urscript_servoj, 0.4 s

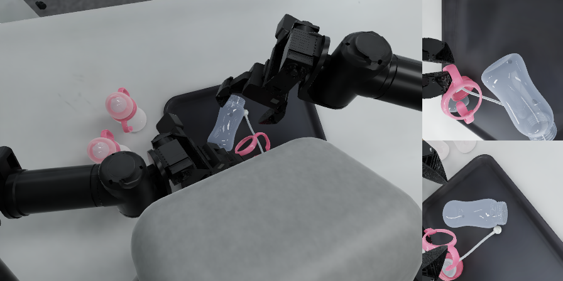R joints -54 -53 68 -124 -169 -3 -77, 318 -73 130, -13 32 -94, -49 -84 -22, 92. L joints 125 133 83 -137 161 -25 47, 198 -55 67, -8 -55 -83, 51 -74 44, 10. Camera 148 25 826, 17 -3 -98, -17 -99 0
servoj([-0.9445, -0.9301, 1.1863, -2.1600, -2.9455, -0.0472, -1.3505]) # right
rq_move(0) # right
servoj([2.1734, 2.3226, 1.4437, -2.3851, 2.8015, -0.4423, 0.8268]) # left
rq_move(227) # left

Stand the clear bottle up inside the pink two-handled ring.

servoj([2.1309, 2.3122, 1.4324, -2.4013, 2.7369, -0.3786, 0.8659]) # left
rq_move(255) # left
